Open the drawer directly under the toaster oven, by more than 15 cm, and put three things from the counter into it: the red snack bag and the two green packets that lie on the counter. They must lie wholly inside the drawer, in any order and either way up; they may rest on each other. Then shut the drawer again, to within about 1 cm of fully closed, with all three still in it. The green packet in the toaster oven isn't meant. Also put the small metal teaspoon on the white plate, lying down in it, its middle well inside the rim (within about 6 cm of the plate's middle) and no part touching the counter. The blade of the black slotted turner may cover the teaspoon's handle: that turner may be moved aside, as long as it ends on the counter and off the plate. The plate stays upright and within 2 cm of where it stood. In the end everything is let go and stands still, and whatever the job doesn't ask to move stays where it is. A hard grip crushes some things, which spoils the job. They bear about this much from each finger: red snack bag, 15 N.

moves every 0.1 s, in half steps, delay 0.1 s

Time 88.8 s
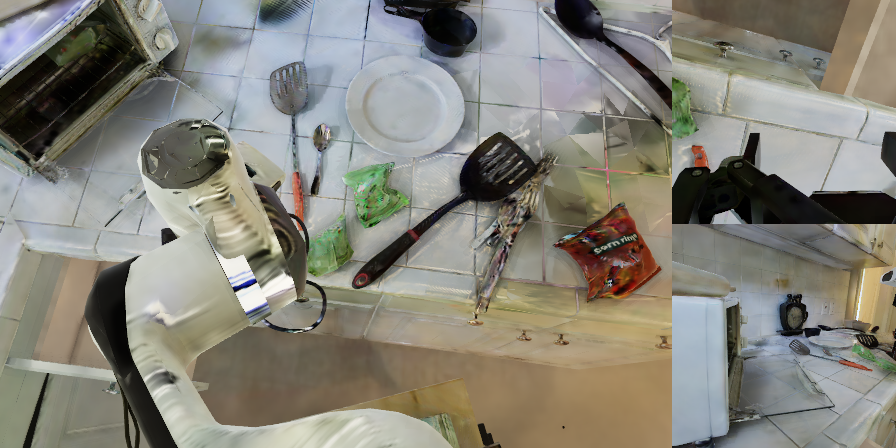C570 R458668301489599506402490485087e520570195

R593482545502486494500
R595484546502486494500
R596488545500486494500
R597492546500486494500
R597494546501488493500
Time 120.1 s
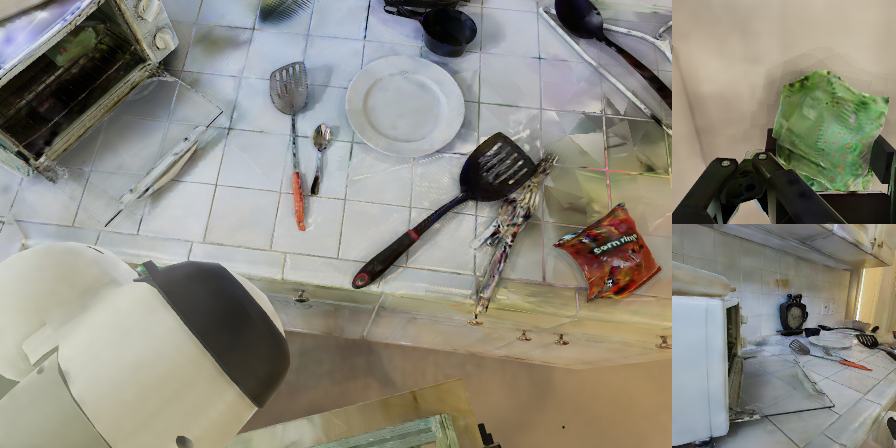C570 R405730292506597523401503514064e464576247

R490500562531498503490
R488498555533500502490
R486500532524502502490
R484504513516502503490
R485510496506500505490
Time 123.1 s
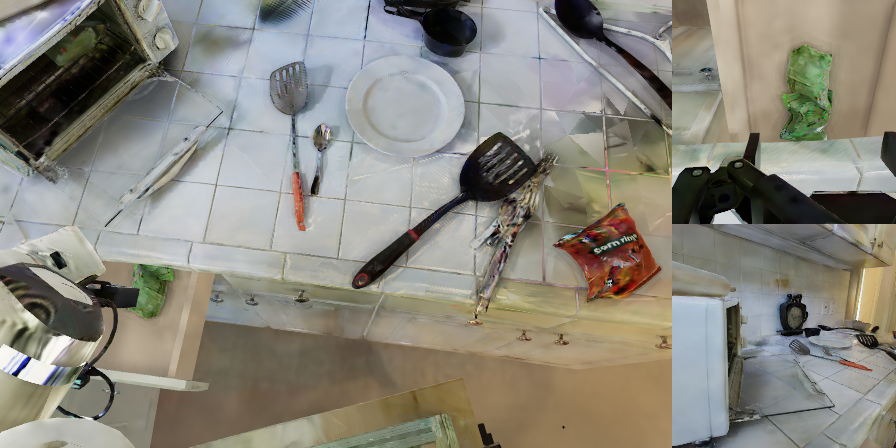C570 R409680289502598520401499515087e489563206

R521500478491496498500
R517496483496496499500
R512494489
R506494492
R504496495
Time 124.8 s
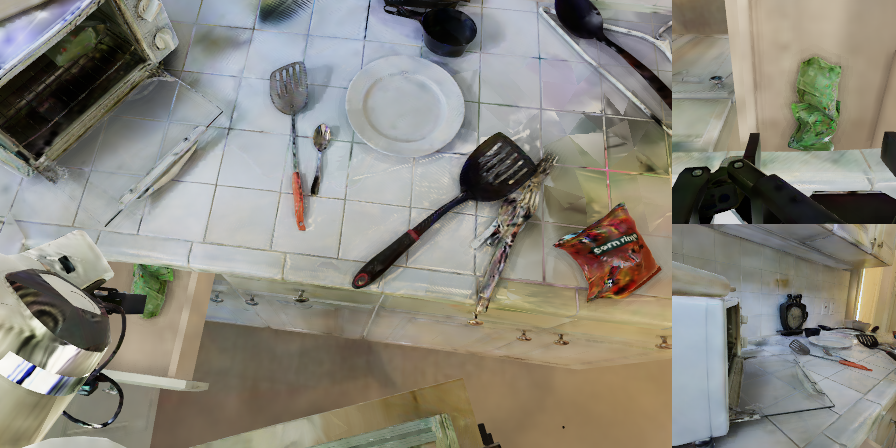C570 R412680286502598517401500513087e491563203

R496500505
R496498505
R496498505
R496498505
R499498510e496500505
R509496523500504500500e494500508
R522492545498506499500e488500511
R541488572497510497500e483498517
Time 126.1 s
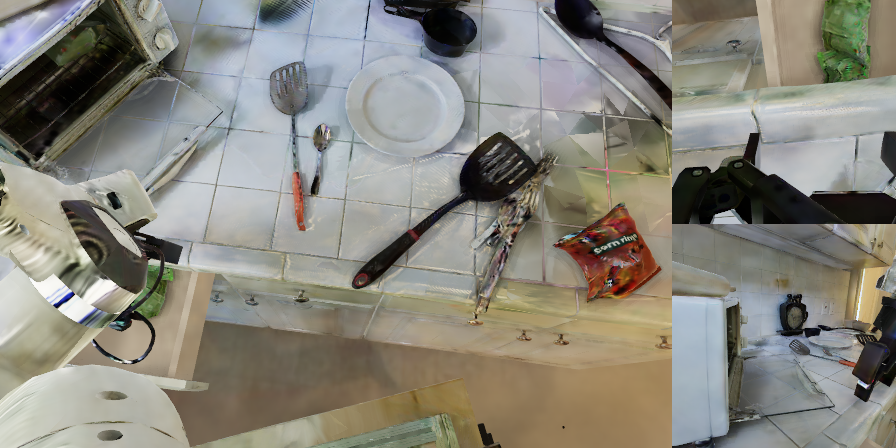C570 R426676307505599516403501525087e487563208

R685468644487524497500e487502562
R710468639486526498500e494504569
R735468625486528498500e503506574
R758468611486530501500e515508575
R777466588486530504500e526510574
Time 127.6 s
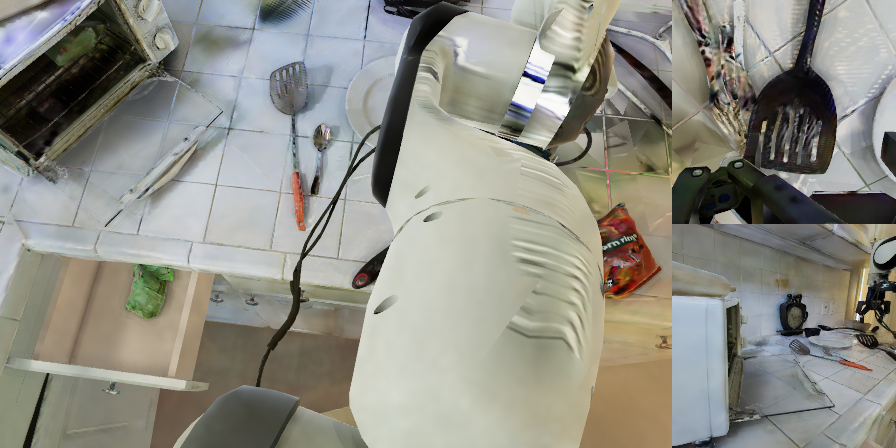C570 R560660335507600500428505570087e502566231

R726474379498522512500e581518498
R688476384501518511500e572518493
R646478396501514511500e560516491
R608482416501512508500e549514489
R574484437501508508500e536510491
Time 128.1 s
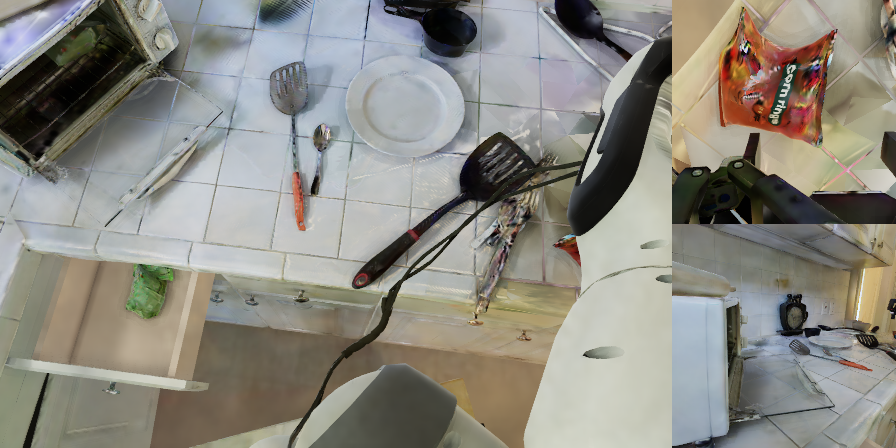C570 R603656310503600500440502580087e514569229

R542488462500504506500e525508495
R514490486e514506499
R496492502
R486494507499498504500
R486494507
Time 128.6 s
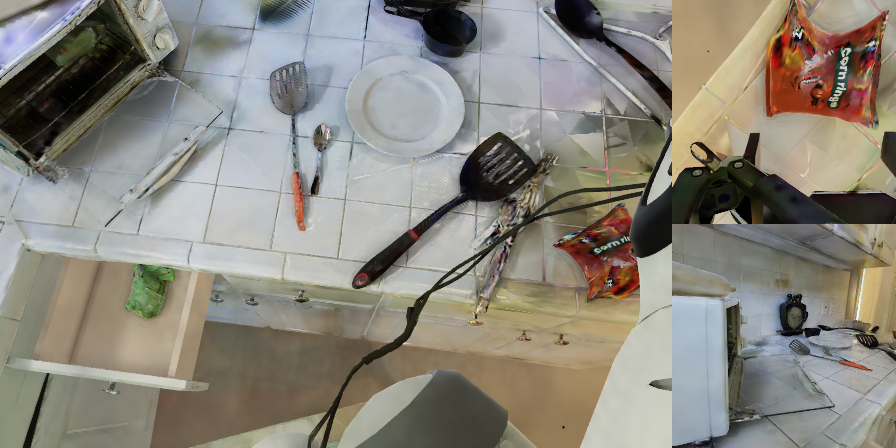C570 R612655303502600500443501582087e518570228

R489496504
R493496502
hold
hold
hold
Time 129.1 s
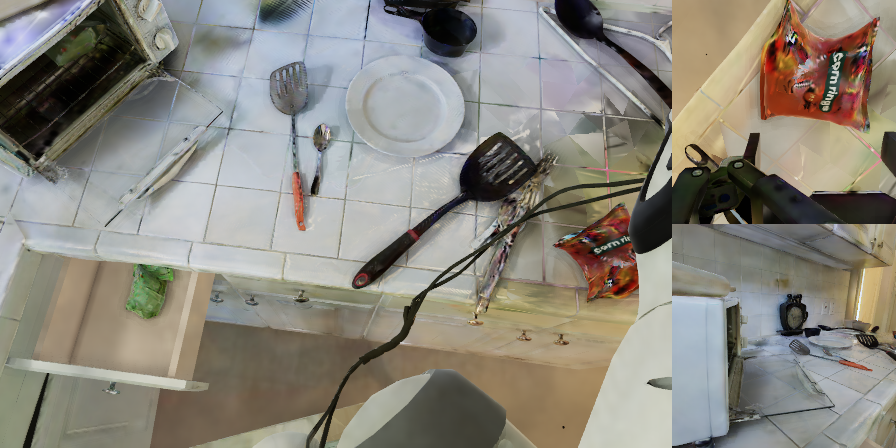C570 R611654303500600500442500582087e518570228

hold
hold
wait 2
R519518511500500500460
R537538524500502500460
R546548529500502500460
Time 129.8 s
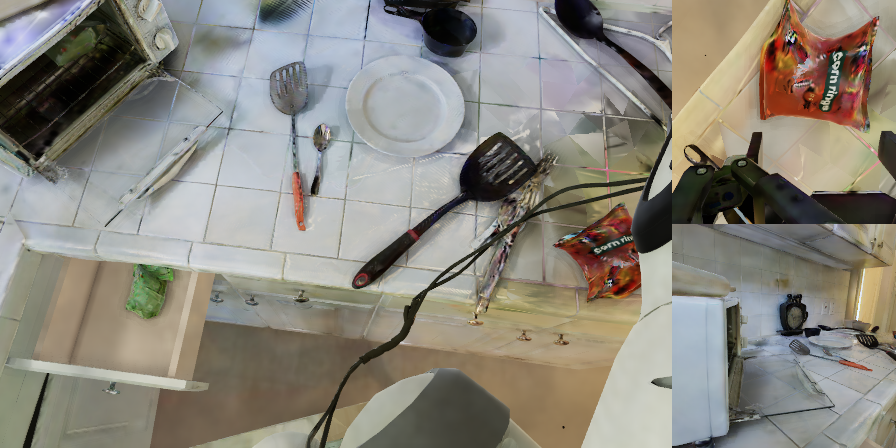C570 R611655304500600500442500582079e520571229

R555566534500502500469
R560576535500504497478
R561578536500504494488
R549586531498504493500
R537592524496504492500
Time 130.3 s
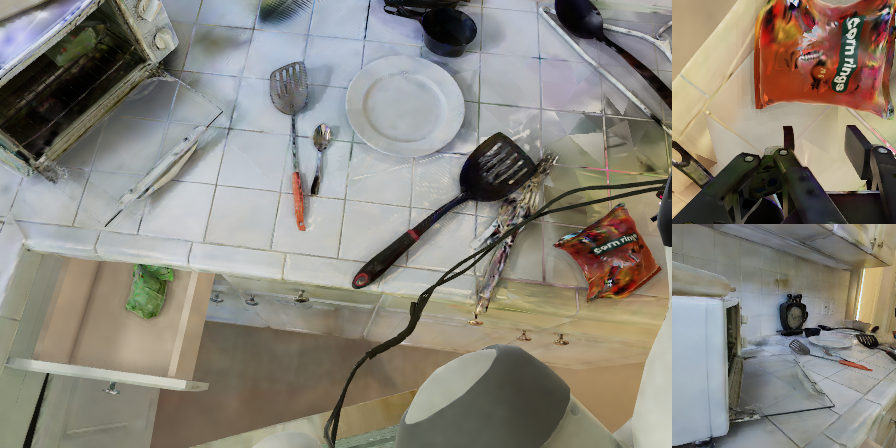C570 R618667308496600501443497582041e529576232

R526586519496504492500
R517580511496504492500
R510576506496504492500
R498554493496504492500
R487536484495502490500
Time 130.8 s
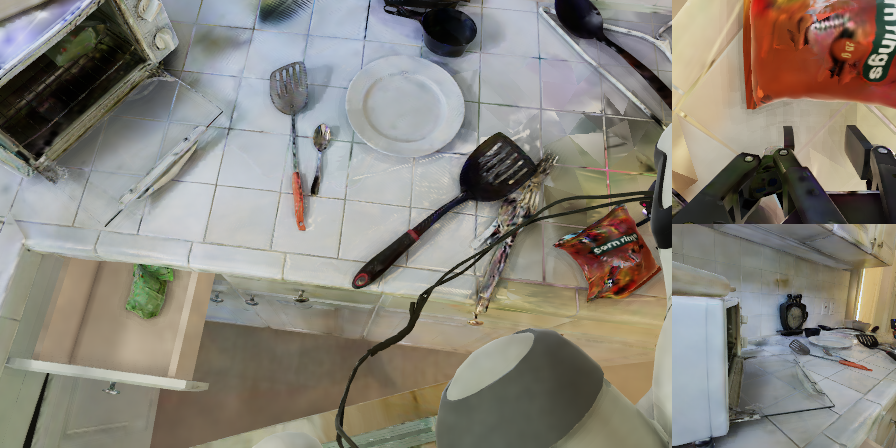C570 R621682311495600502443496582041e536582235

R481518473495512490500
R480506465495524490500
R478498452495538490500
R476494445495548490500
R468492442495554490500
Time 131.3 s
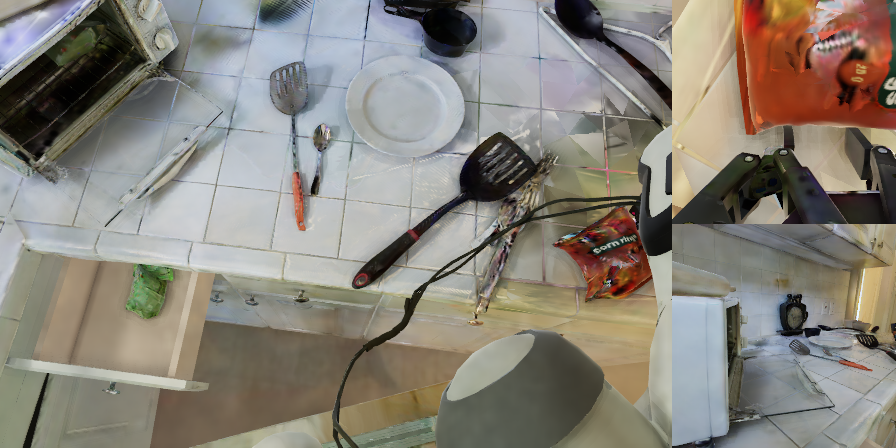C570 R620686308496600501452497588041e535581234

R463492442496558492500
R457492448498558493500
R458492454499552492500
R461494459499544492500
R463494466499538492500
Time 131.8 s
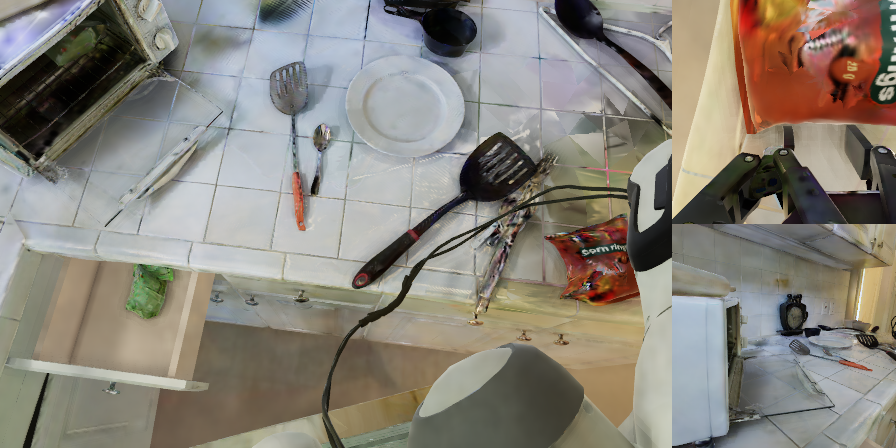C570 R616686301497600500482499598041e530576232

R466496472500534494500
R468496473500532494500
R471496475500530494500
R476496479501524493500
R476494482501520493500
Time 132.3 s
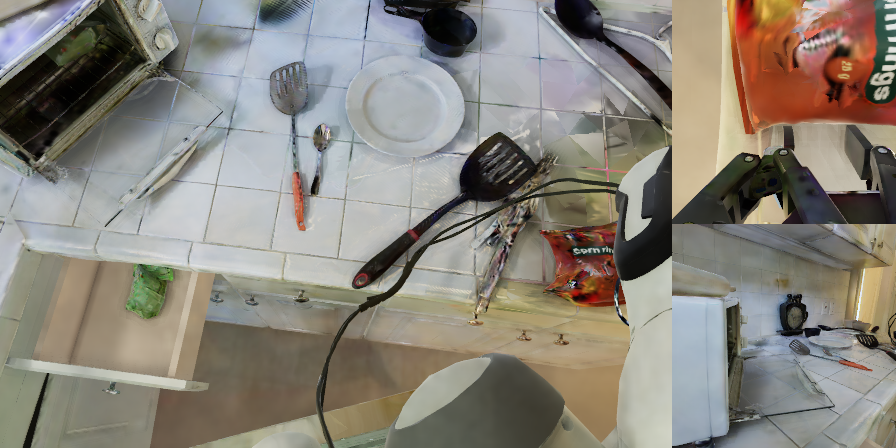C570 R612686297497600500500500600041e526574230

R476494482501518493500
R479494485498514493500
R482496487500510494500
R485496490500508494500
R488496490500506494500
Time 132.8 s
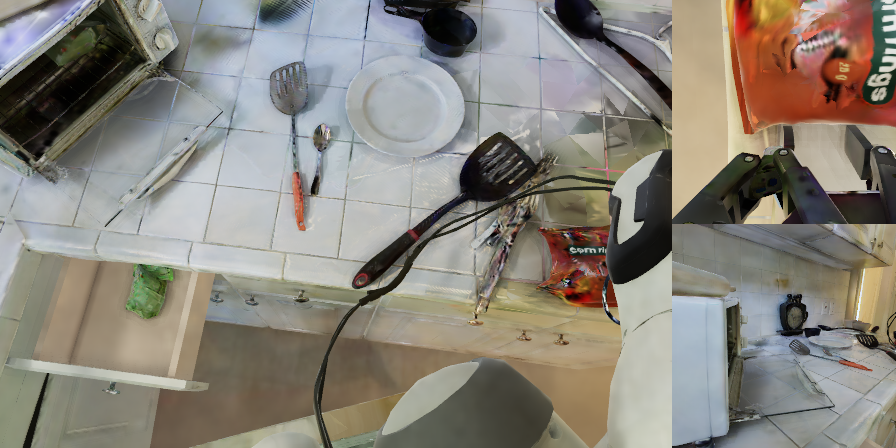C570 R611686296497600500507500600041e524573229

R488496490500506494500
R488496490501506493500
R488496492500504494500
R490496494
R494498495
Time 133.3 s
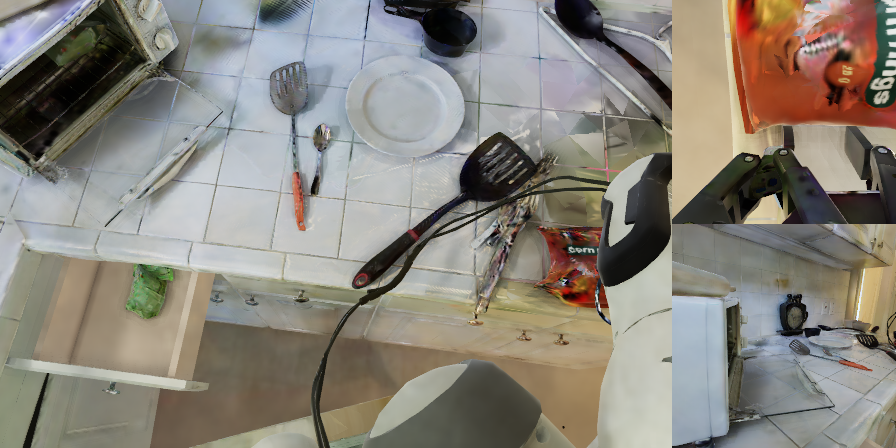C570 R610686295499600500509500600041e522572229

hold
hold
R504502501
R506502502
R505502504
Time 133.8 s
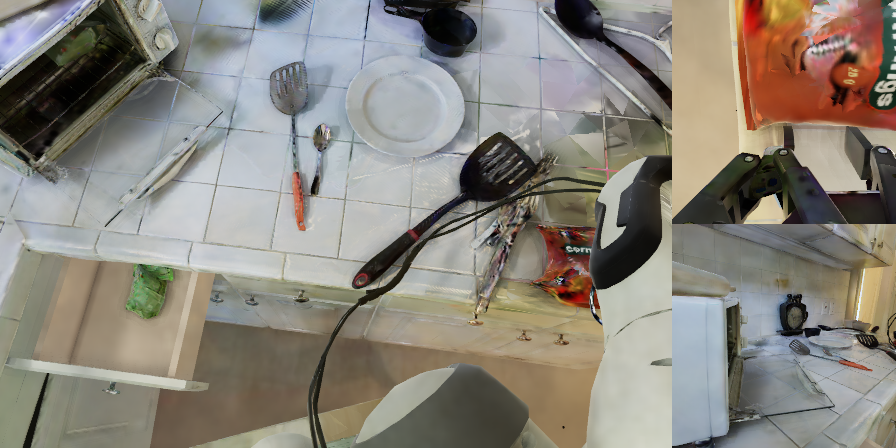C570 R609685295500600500509500600041e521571229

R505502504
R505502504
R505502504
R505502504
R505502504
R505502504
R505502504
R503502503
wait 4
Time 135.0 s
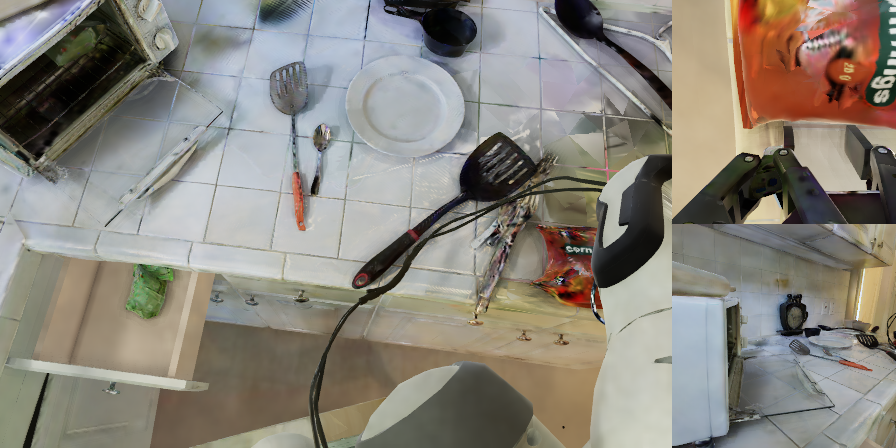C570 R609685295500600500509500600041e521571229

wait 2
R509496505498488499500
R519492511497476497500
R525490523497460497500
R527490533496452499500
R520492541493446499500
R514494549493444499500
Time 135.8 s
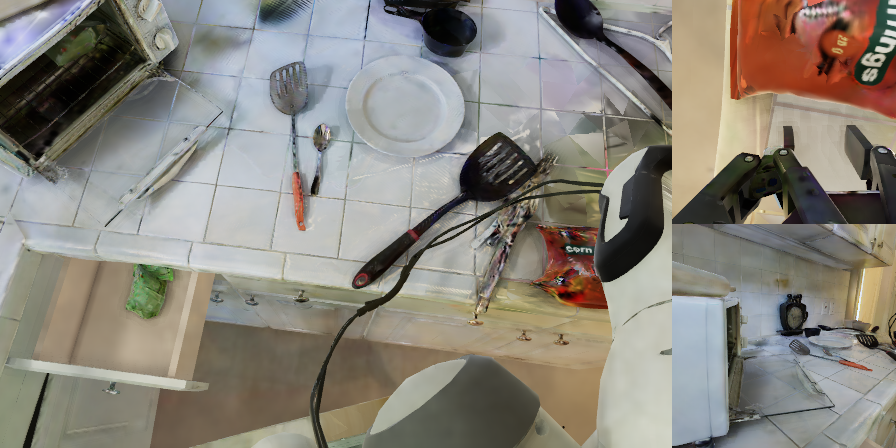C570 R613684299503600499491502600041e523572230

R509496552493442499500
R503498555493442499500
R502498554493442499500
R499496554493442499500
R494496550493442499500
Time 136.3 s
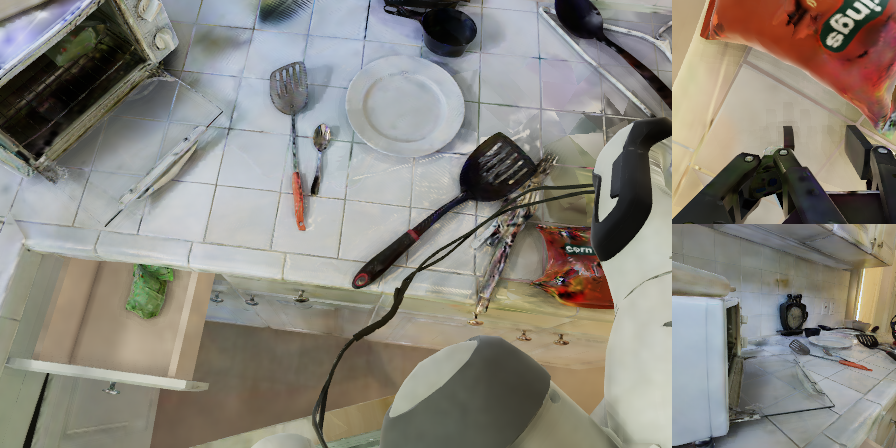C570 R614683308507600497458506591041e527575234

R490496546493442499500
R482498540491442498500
R477498533491442498500
R468498528491442498500
R464498524493440496500
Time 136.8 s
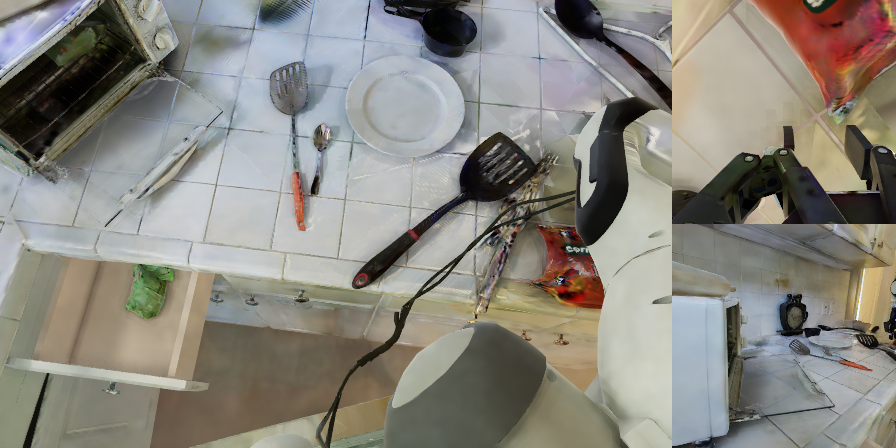C570 R612682317510599496430510570041e528577236

R456498518493440496500
R447500513493440496500
R444500505494442495500
R440498496495442493500
R441494486495442493500
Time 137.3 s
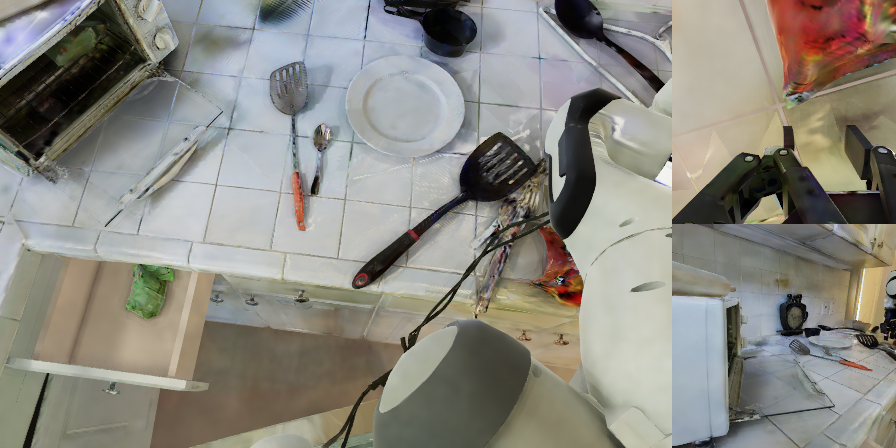C570 R604683323513599496410513541041e526576237

R440492475495442493500
R452490464497456495500
R461490456497468495500
R476492445500484494500
R484492439501494496500
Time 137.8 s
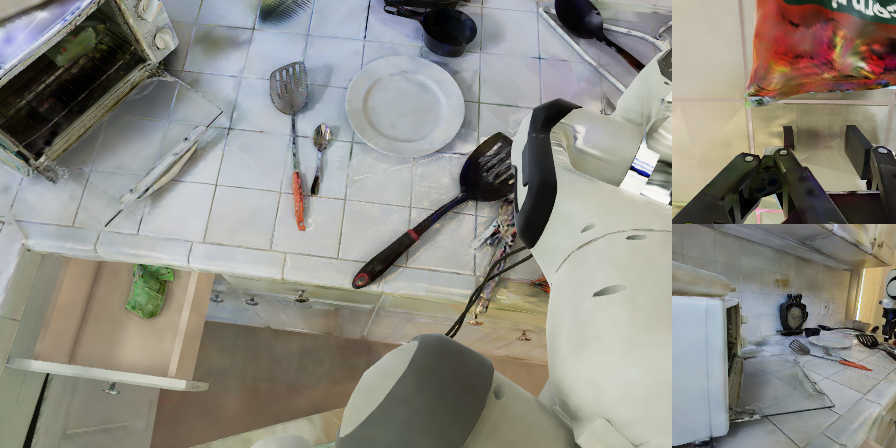C570 R597683322516599497402516515041e521573235

R494494432503508497500
R498494428501518498500
R501494428503528500500
R499494431504532498500
R494494445504528498500
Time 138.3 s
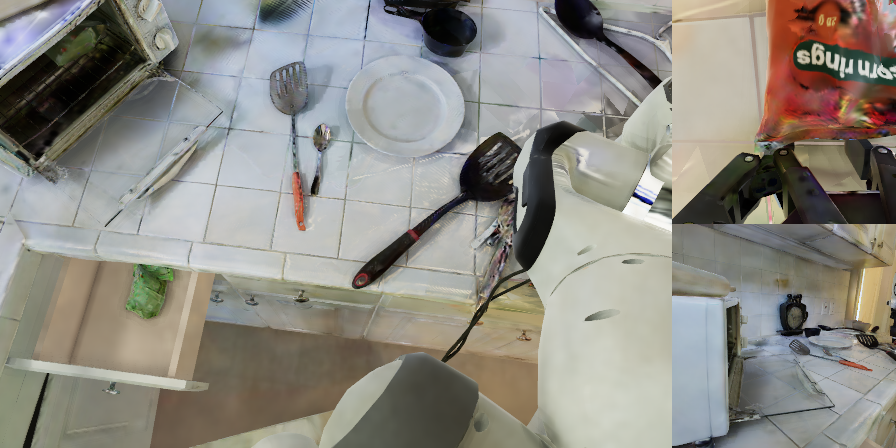C570 R599683312517598494404518520041e518570231

R489492451504524498500
R487492457506522500500
R487492460506522500500
R487492463506520500500
R487494466504518498500
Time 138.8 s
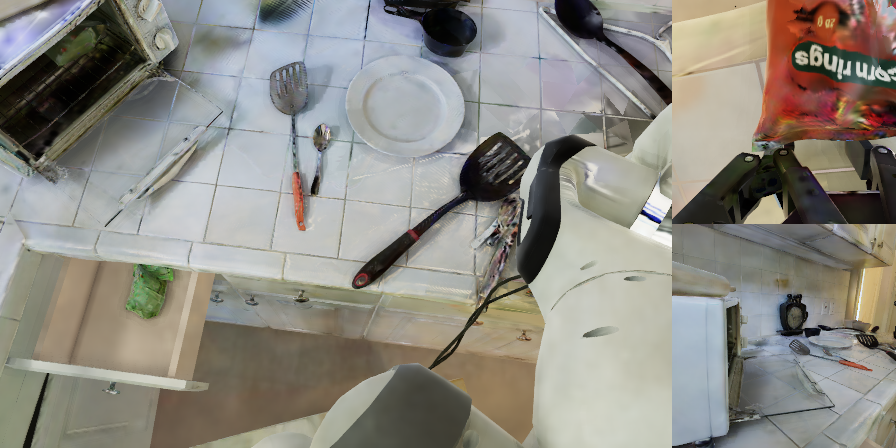C570 R600683305516598492407518532041e516569230

R485494469503512500500
R482494469503510500500
R482494469504508501500
R482494472506508500500
R484494476504506498500
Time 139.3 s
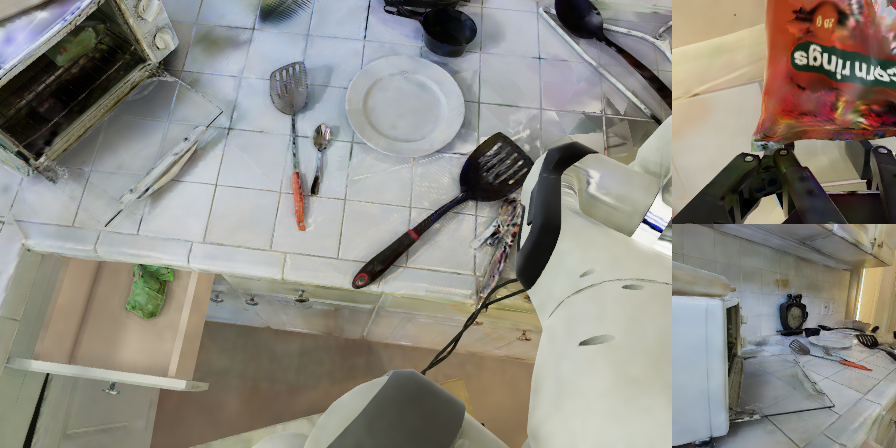C570 R599683302516598492409518536041e515569229

R484494481504504498500
R486494486
R488494487504504498500
R488494487504504498500
R489494488
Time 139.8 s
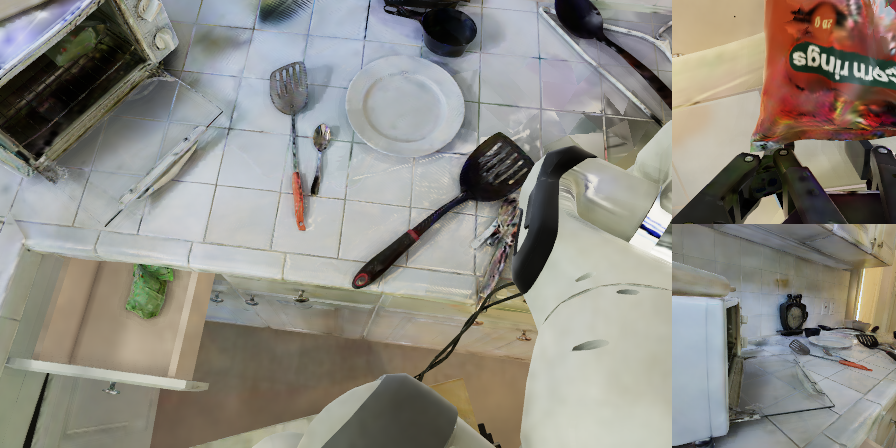C570 R599683301516598492409518537041e513568228

R492494491
R494496495
hold
hold
R502502504
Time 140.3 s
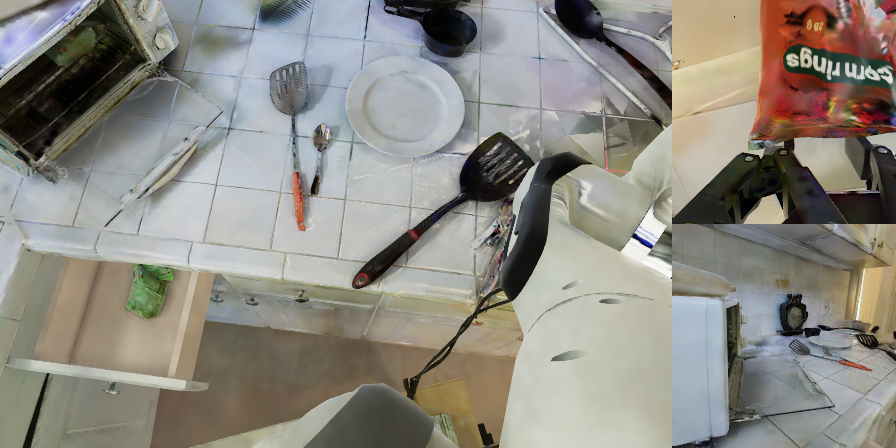C570 R597682299517598493410518539041e510567227

R503502505
R503502505
R503502505
R503502505
R503502505
R503502505
R503502505
R503502505
R503502505
R502502504
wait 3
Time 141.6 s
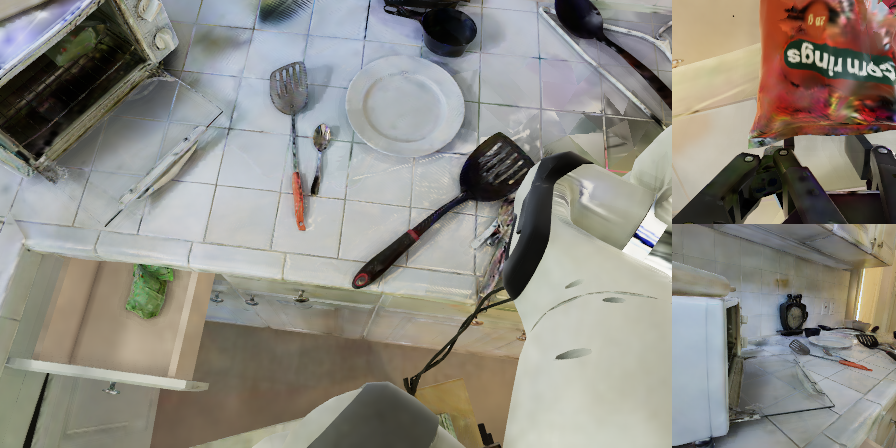C570 R597682300516598493410518539041e511567227

hold
hold
R497498495
R496498492
R498498490
R498498490
R498498490
R498498490
R498498490
R496498492
R496498492
R496498492
R495498493
R495498493
R495498493
R497498495
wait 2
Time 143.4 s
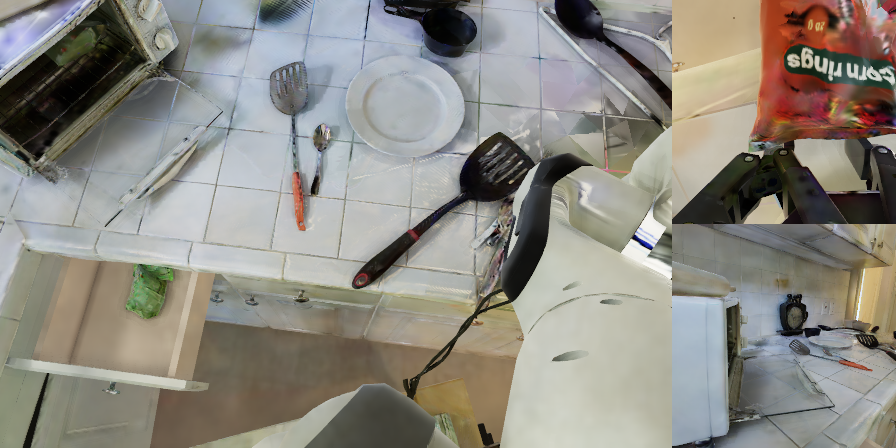C570 R597682299516598493410518539042e510567227

hold
hold
hold
R505460510503498505500
R507420516505498510500
R502382504508504515500
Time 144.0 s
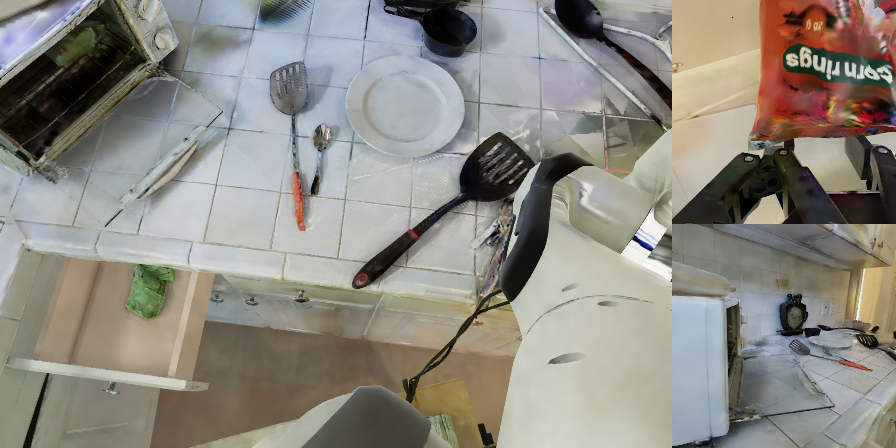C570 R597681299515599494410516539042e509566226

R496358489513510519500
R491386479520522517540
R491422474522530514540
R488460471524538512540
R485484469525540514533
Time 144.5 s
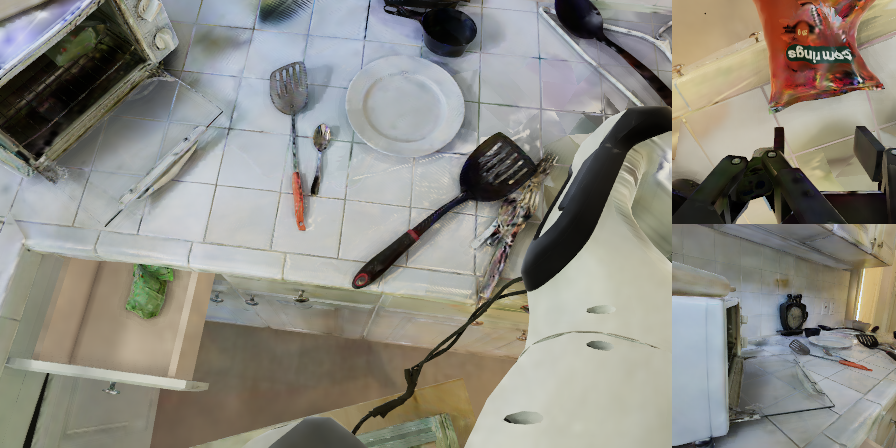C570 R596660297506600505414503551059e501564222

R481496463525544514523
R481498460525548511514
R481496460526550509505
R480496459526552509500
R480494459526552509500
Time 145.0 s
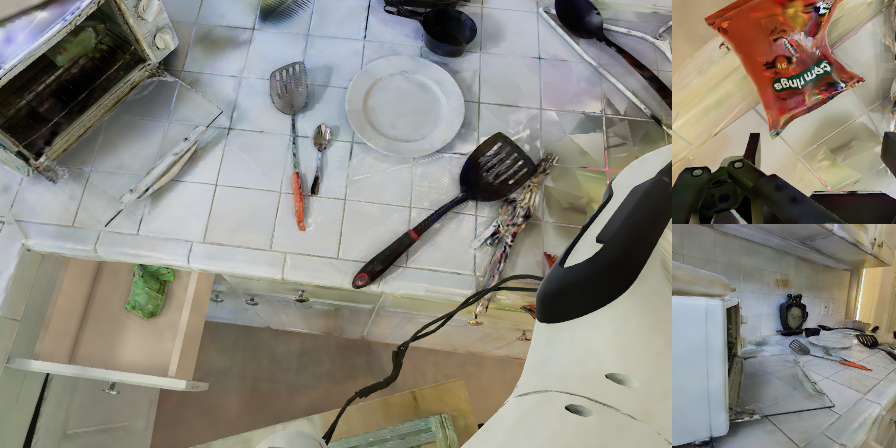C570 R593658291500598522430484570087e493563218

R478494458525552508500
R478496458525552508500
R478498458526552509500
R478500458526552509500
R478502458525552511500
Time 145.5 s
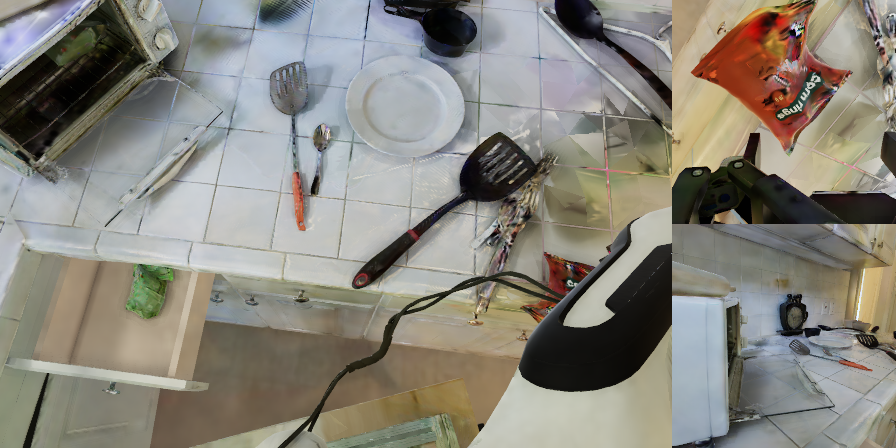C570 R590657284503592539454466582087e483563213

R480506459525552511500
R480508462527552512500
R480510465527552512500
R480512465527552512500
R480514468525552514500
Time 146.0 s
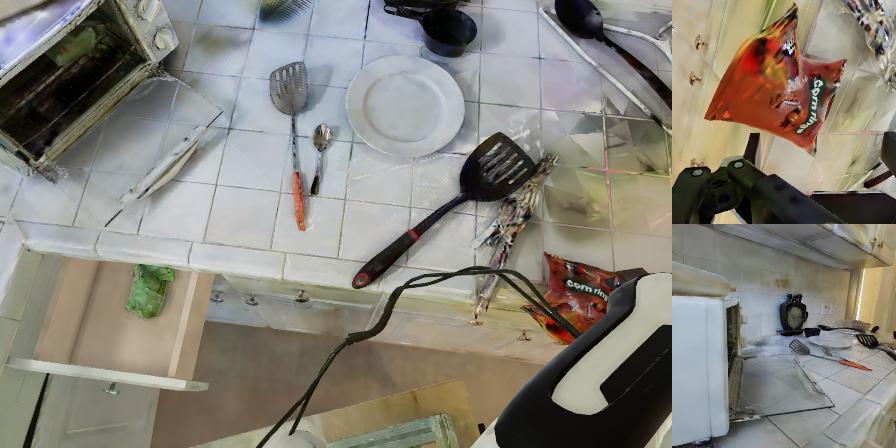C570 R587659277512584554482449584087e473564209

R479516472527552515500
R478518473527550515500
R478520476528550513500
R480522478528550513500
R480522480528550513500
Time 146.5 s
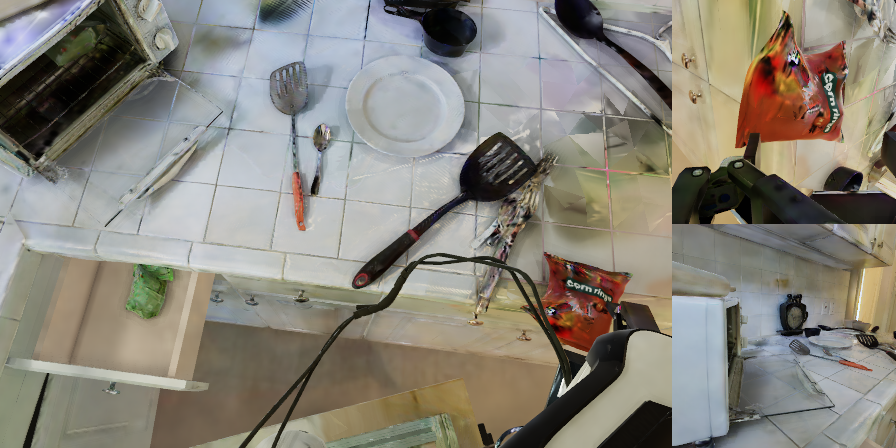C570 R585663271524574563511434574087e466566205

R482524484532540509500
R485524490537532503500
R491528495541518492500
R497534497543508484500
R503538503544502479500
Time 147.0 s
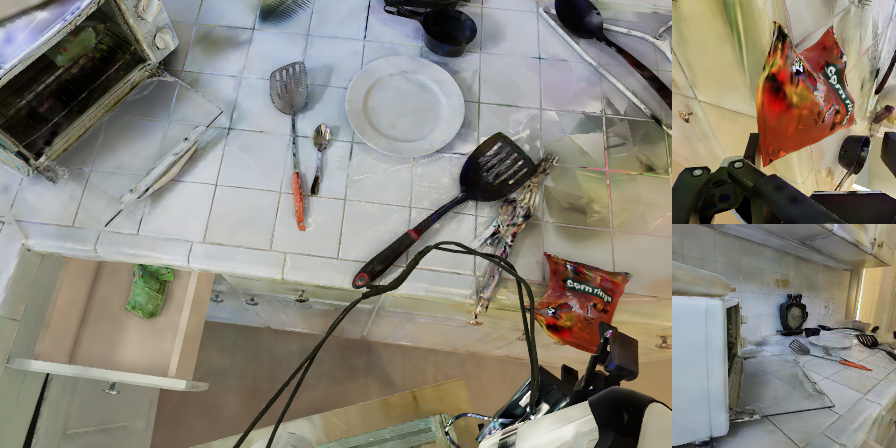C570 R582668268538559572527419552087e464567199

R509540508546498476500
R514542509543498477500
R519544506538498480500
R523544501530500483500
R523542498523500488500
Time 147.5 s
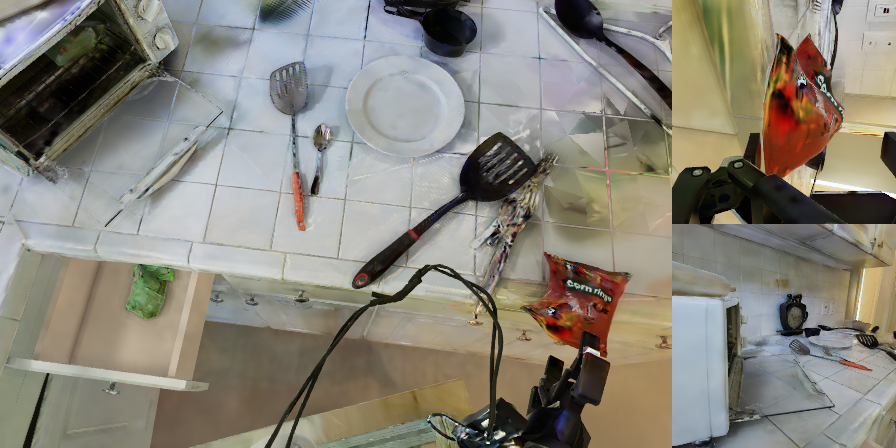C570 R580673269545528585513404525087e477564199

R521538500521500491500
R517536501521498491500
R517534501521498491500
R518532500515498494500
R520532498510498498500
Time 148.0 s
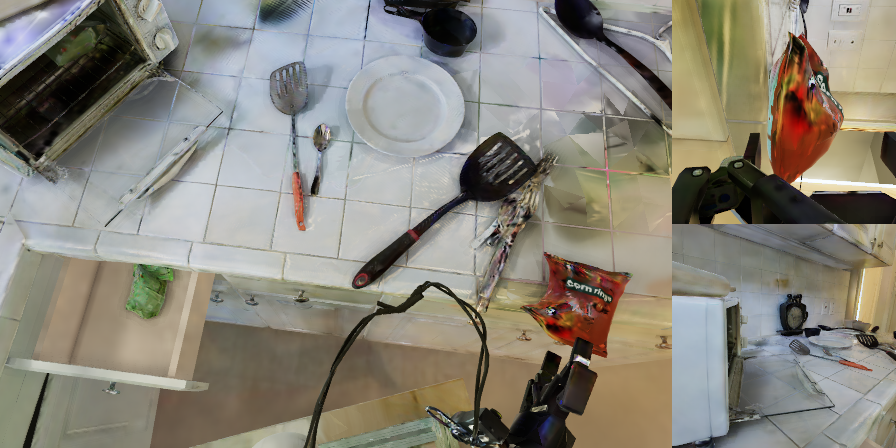C570 R581676270547511588504401510087e494563205

R518528500506498500500
R517520501
R514516502
R513512500
R510510501
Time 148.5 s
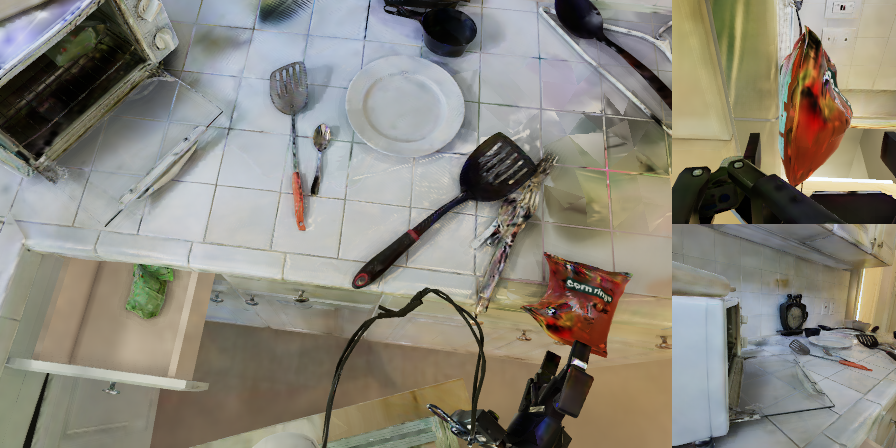C570 R582679270548507588503400507087e504564208

R508510499
R504508501
R500506500
hold
R496500502
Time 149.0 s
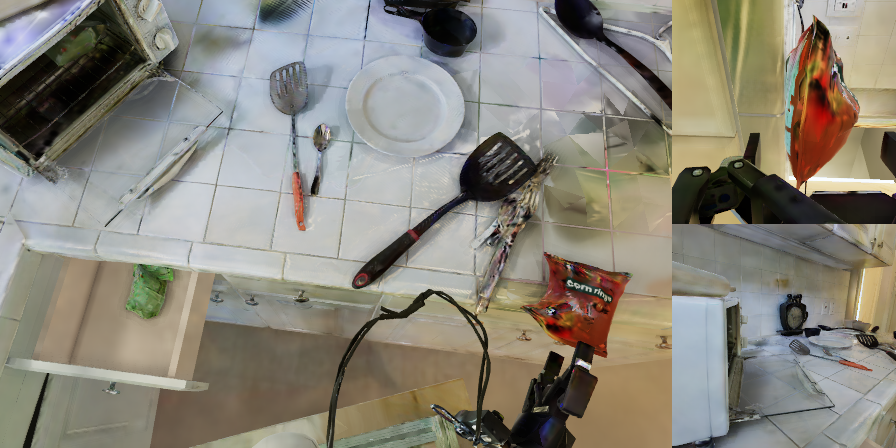C570 R584680270547508588503400507087e507564210

R496496502
R497496500
R497496500
R498496499
R500496500
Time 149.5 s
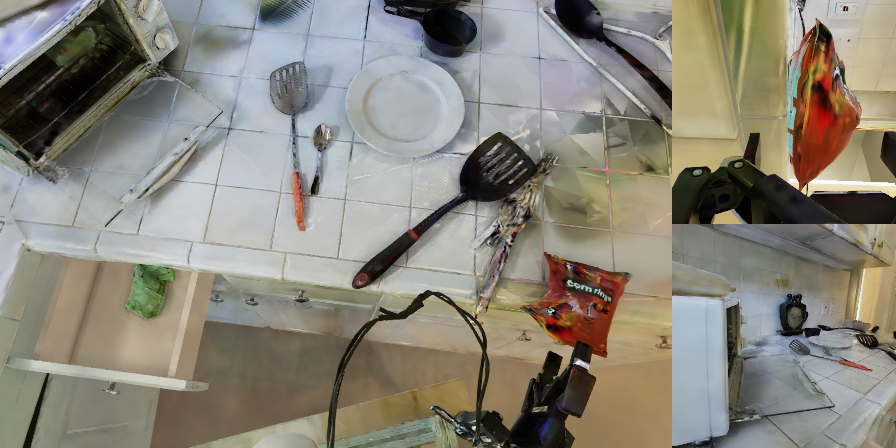C570 R583680270546508588503400507087e508564210

R500496500
R500496500
R500496500
R500496500
R500496500
R500496500
R500496500
hold
